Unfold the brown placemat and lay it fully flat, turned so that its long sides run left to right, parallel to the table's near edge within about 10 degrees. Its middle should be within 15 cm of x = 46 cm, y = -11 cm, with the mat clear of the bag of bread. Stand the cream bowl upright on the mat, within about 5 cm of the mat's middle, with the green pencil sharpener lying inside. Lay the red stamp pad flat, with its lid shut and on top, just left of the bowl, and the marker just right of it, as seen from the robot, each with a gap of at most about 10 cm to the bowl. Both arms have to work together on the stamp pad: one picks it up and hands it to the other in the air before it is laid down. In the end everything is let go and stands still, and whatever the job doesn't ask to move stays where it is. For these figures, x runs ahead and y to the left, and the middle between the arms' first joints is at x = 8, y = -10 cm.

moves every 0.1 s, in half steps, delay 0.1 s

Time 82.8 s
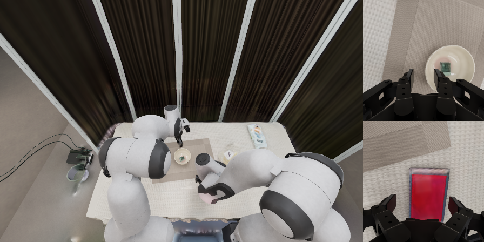C551 R533754334518598497597482482085e567601281 L485739398513599492537488408034e459610307

L463452440520536465540
L483464411522536466539
L498472392524536467528
L503474381525536468516
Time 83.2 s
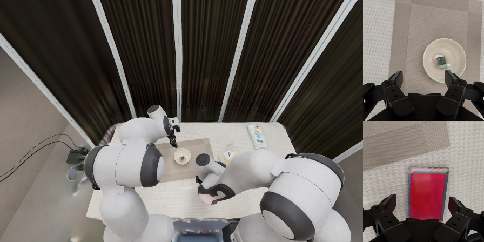C551 R533754333518598497597482483085e567601281 L480731394533595498520491402075e456605297

L498480407521528478505
L496478406521526478500
L498476405522528475500
L499480423518524479500
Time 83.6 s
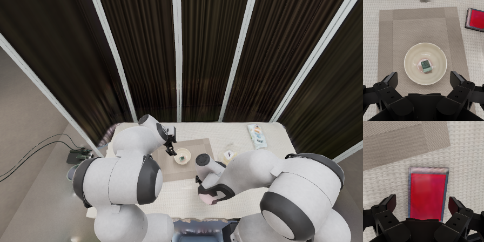C551 R533754333518598497597482483085e567601281 L481729381546589502506499400085e456602286

L496480420516524479500
L497478424516522479500
L500478426517522477500
L497482442514518484500
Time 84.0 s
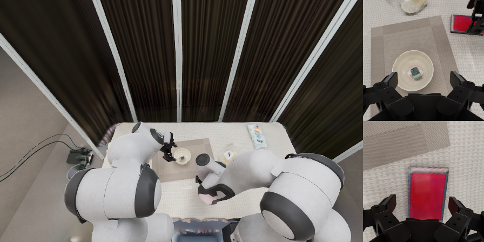C551 R533754333518598497597482483085e567601281 L482727372556583503496506400085e456600279

L498484446513516486500
L499484453512514488500
L502484457511514485500
L499486458510512487500
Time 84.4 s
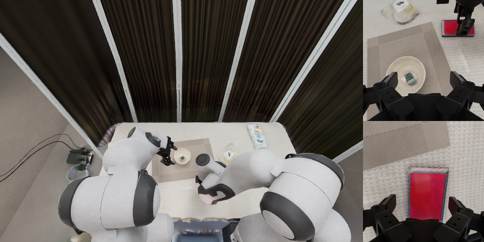C551 R533754333518598497597481483085e567601281 L482726366561579502490511401085e456599274

L499486462510510487500
L498488464509510489500
L498488464511510490500
L500488465511510490500
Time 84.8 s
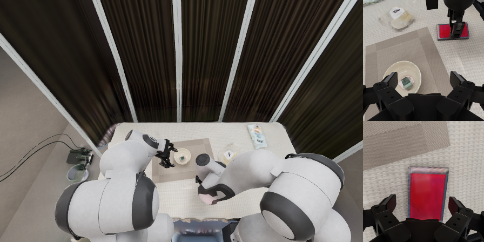C551 R533754333518598497597482483085e567601281 L482725362565576502487513402085e456599272

L500488470509508491500
L498488475507506494500
L497490481506504496500
L498490486506502496500
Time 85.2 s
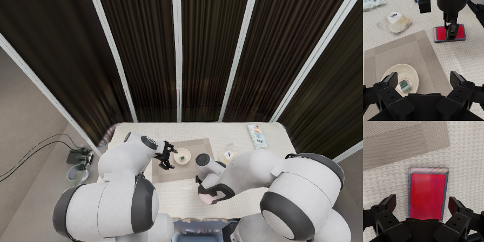C551 R533754333518598497597482483085e567601281 L483724360567574501485515402085e456599271

L498492486506502496500
L498492486506502496500
L498494486503502497500
L498494490
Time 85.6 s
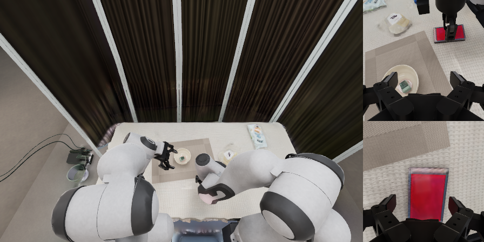C551 R533754333518598497597482483085e567601281 L483724359568574502484517403085e456599270

L500496496
hold
hold
hold
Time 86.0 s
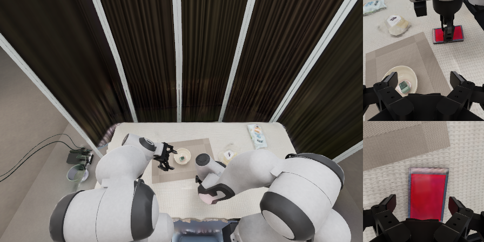C551 R533754333518598497597482483085e567601281 L482723358568573502484518403085e456599268

hold
hold
hold
hold
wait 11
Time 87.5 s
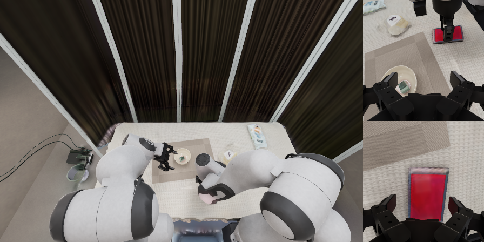C551 R533754333518598497597482483085e567601281 L482723358568573502484518403085e456599268

hold
hold
hold
hold
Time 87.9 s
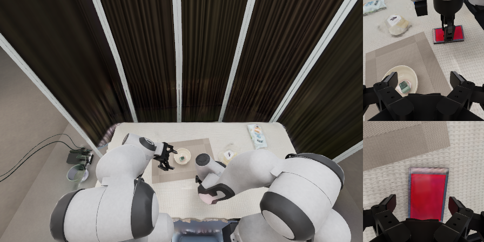C551 R533754333518598497597482483085e567601282 L482723358568573502484518403085e456599268

hold
R496526498
R495550498500496500500
R495566498
R492574499
R491560500495504506500
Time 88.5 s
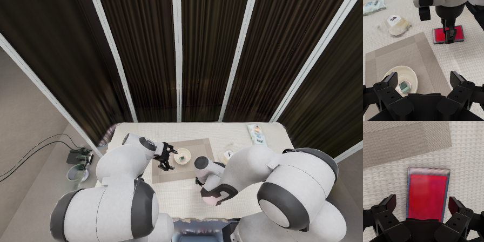C551 R534759333521598499597479486085e567602287 L482723358568573502484518403085e456599268

R492542503497504507500
R495522506499502506500
R499508508
R510500507
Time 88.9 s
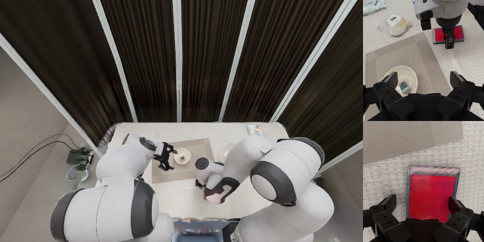C551 R533765332519598495597481485085e567605298 L482723358568573502484518403085e456599268

R520498504
R527500503505502504500
R534500502506502505500
R537500501507502510500
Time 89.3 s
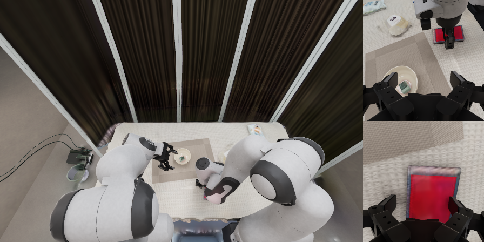C551 R534765332518598495597482485085e568605299 L482723358568573502484518403085e456599268

R537500501506502511500
R538500499507500514500
R536498498506500516500
R536498498506500516500
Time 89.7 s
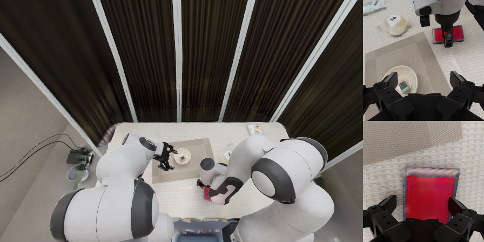C551 R535766332512599496598488484085e569605300 L482723358568573502484518403085e456599268

R537498497506500516500
R537498497507500514500
R537498495505500513500
R532498492504502511500
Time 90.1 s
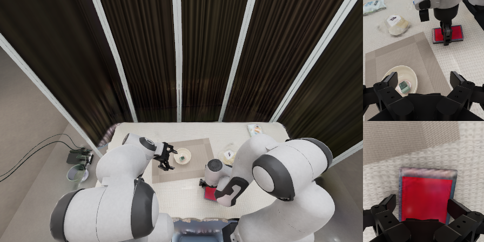C551 R537767332504600498599496484085e571605300 L482723358568573502484518403085e456599268

R526496492503502508500
R517496490502500505500
R516494489
R512494488
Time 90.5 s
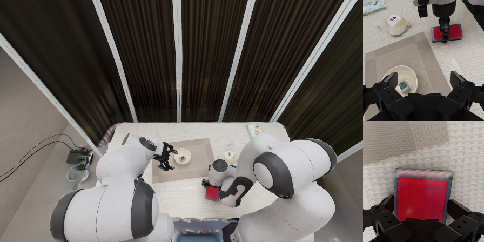C551 R540767333502600499599498483085e573606301 L482723358568573502484518403085e456599268

R511494490
R511494490
R511494490
R511494490
R509494489
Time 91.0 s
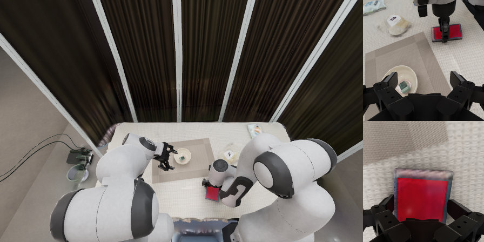C551 R541767333501600499599498483085e573606301 L482723358568573502484518403085e456599268

R509494491
R506494492
R502494495
R500494500
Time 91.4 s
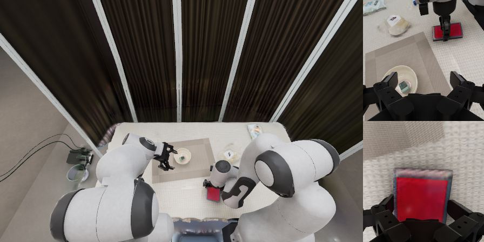C551 R542767331500600499599500484085e574605301 L482723358568573502484518403085e456599268

R497494501
R498496504
R498498504
R498498504
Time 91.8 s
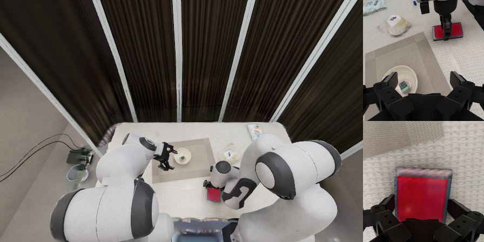C551 R542766331500600499599500485085e574605300 L482723358568573502484518403085e456599268

hold
hold
hold
hold
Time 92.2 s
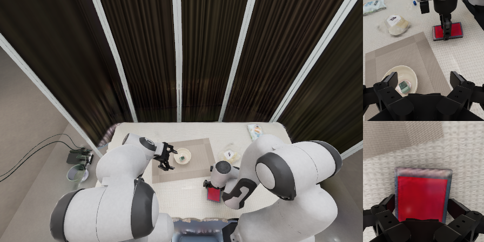C551 R542766331500600500599500484085e574605299 L482723358568573502484518403085e456599268

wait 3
R498498504500502491500
R499496506497502483500
R498492510495502476500
R497490512496500474500
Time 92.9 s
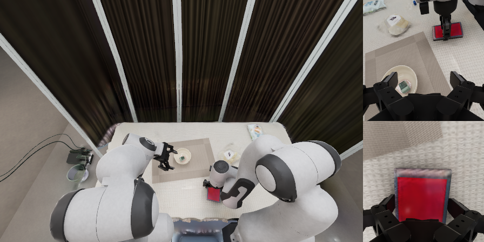C551 R542766331504600499598495482085e573604298 L482723358568573502484518403085e456599268

R500490511496498479500
R502492510497498483500
R504498506498498490500
R503500503499498497500
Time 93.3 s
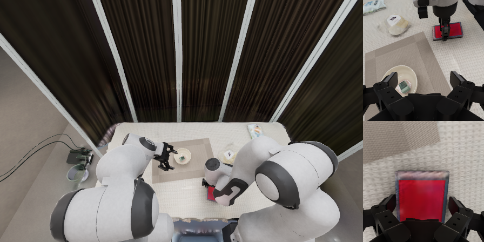C551 R542765332515599497597484482085e571604296 L482723358568573502484518403085e456599268

R504502502
R506504501500498504500
R509506500501498507500
R509506500502498510500
R510508498503496512500
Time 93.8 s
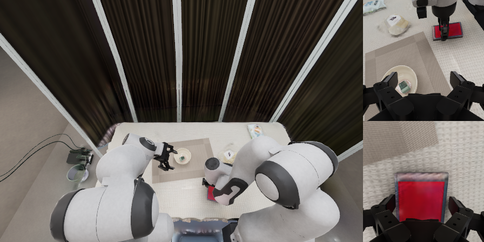C551 R543765333515599497597485481085e571604296 L482723358568573502484518403085e456599268

R509508495502496514500
R509508495502496514500
R509508495501498513500
R509508495500498515500
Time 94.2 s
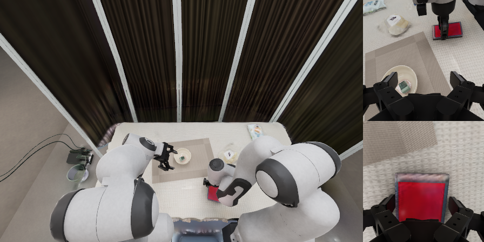C551 R544765333510599499598490481085e572604296 L482723358568573502484518403085e456599268

R507510494500496515500
R507510494500494515500
R508512492500494515500
R505512494499496513500
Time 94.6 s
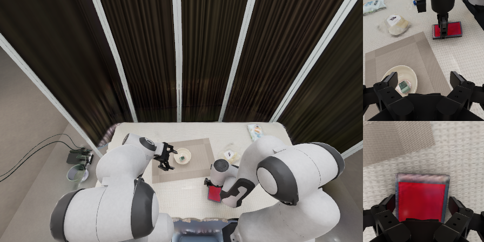C551 R544765333505600501598495481085e573604297 L482723358568573502484518403085e456599268

R503512493498498510500
R498512490497498507500
R496512489498498505500
R494512489496498505500
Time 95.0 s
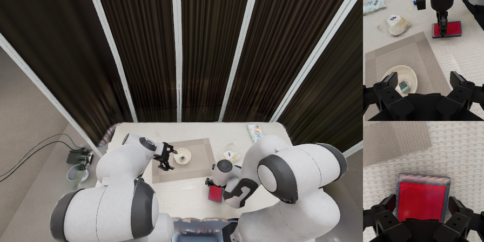C551 R546765333502600502598498482085e574604297 L482723358568573502484518403085e456599268

R493512490496498505500
R493512490496498505500
R494512493496498505500
R495508496
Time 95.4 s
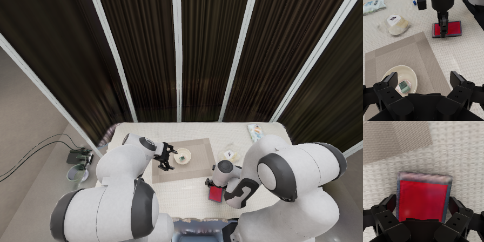C551 R545766332501600501598499482085e575604298 L482723358568573502484518403085e456599268

R498506499
R498500504
R499498508
R498496510
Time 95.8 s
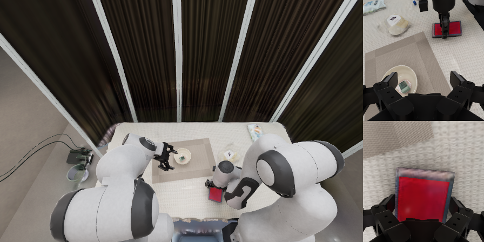C551 R545767331499600499598500482085e575605300 L482723358568573502484518403085e456599268

R499496508
R500498504
hold
hold
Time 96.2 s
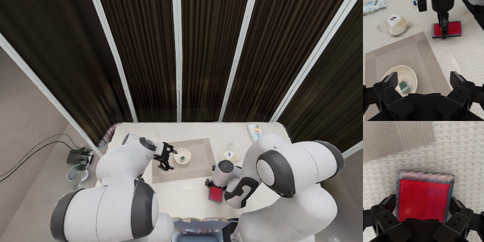C551 R545767332499600500599501483085e575605300 L482723358568573502484518403085e456599268

hold
R502498501501500498460
R502498501501500498460
R502498501501500498460
R501494498501500498460
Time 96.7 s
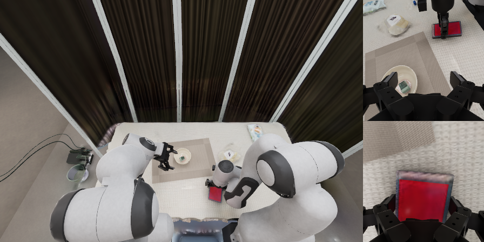C551 R545767332499600500599501483081e575605300 L482723358568573502484518403085e456599268

R501494498501500498460
R503494499501500498460
R505494498
R509494500
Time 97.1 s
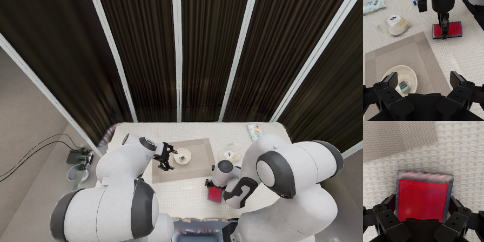C551 R544766332499600500599501483081e575605300 L482723358568573502484518403085e456599268

R511496500
R512496499
R503482503 L505500498
R502474505 L505500498
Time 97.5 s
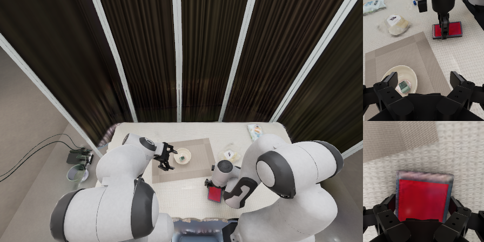C551 R544766332499600499599501483081e575605299 L482723358568573502484518403085e456599268

R506470501 L505500498
R519468496
R527446492504500495490e444472350 L509500500
R527438494505498494490 L512500499
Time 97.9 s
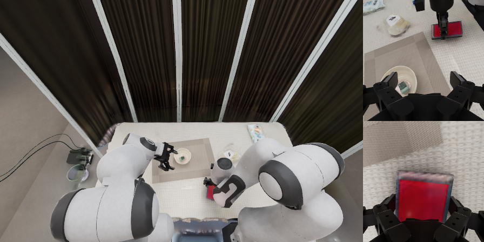C551 R542764333498600498598502482081e572603293 L483724358568573502484517403085e456599268

R515418500506502496490e460480305 L519502497
R495396506508506497490e477486282 L523502497
R479402517510520498490e487494313 L526502496
R476416529512534499490 L527502494
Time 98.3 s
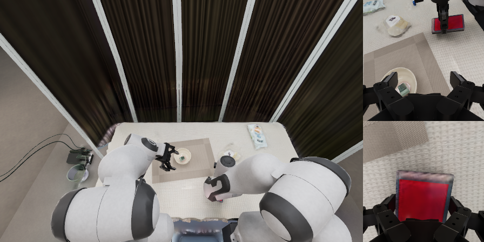C551 R545757331499600495598500479081e567601277 L485724358568573502484517403085e456599268

R478442534510546498490 L527502494
R477466531504552500490 L527502494
R472480529500554500490 L526502496
R471484531499556502490 L528500497
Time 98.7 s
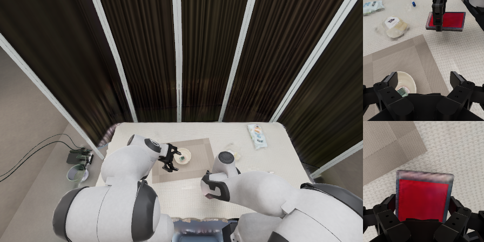C551 R542748335500600500591500460081e566601261 L489725357568573502484517403085e457599268

R472484534499558502490 L528500497
R471484535500558500490 L528500495
R469486535500556500490 L528502495
R468486534498556499490 L527502494
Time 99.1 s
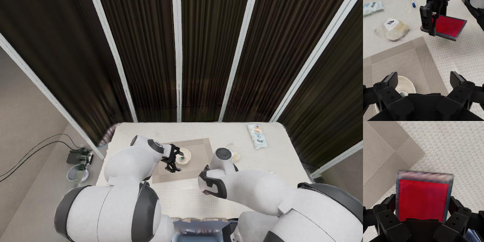C551 R539746339500600501577500436081e564601261 L492725356568573502484517403085e458599268

R469486535497556501490 L527502494
R469488535497556501490 L526500496
R470488537498554499490 L526500496
R469490536498554499490 L528500497
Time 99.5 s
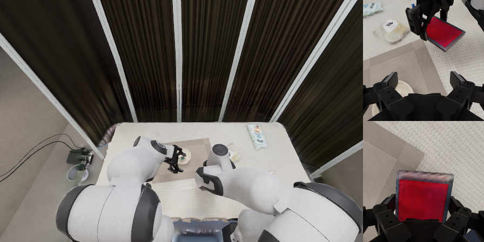C551 R536743343500600501556501417081e562601262 L496726356568573502484517403085e458599268

R469490536497554501490 L528502497
R467490536497556501490 L528502495
R467490536497556503490 L528502495
R467492536497556501490 L528504495
